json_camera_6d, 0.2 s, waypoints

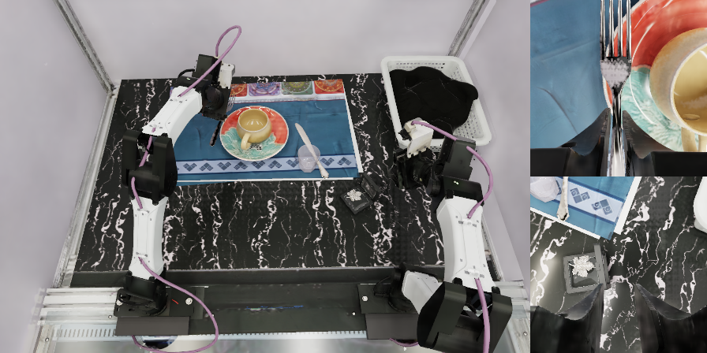R 330 -17 932, -31 -34 89, 91 -37 18, 26. L -131 -184 1128, 20 -5 98, 96 23 -18, 9. Camera 982, -3 -50 -87
{"right": {"position": [0.330, -0.017, 0.932], "rotation": [-0.270, -0.862, -0.429, 0.911, -0.372, 0.176], "gripper": 0.026}, "left": {"position": [-0.131, -0.184, 1.128], "rotation": [0.216, -0.972, -0.089, 0.956, 0.229, -0.182], "gripper": 0.009}}

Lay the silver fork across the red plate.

{"right": {"position": [0.326, -0.012, 0.932], "rotation": [-0.272, -0.862, -0.428, 0.900, -0.385, 0.203], "gripper": 0.026}, "left": {"position": [-0.115, -0.191, 1.150], "rotation": [0.182, -0.980, -0.081, 0.971, 0.193, -0.145], "gripper": 0.000}}
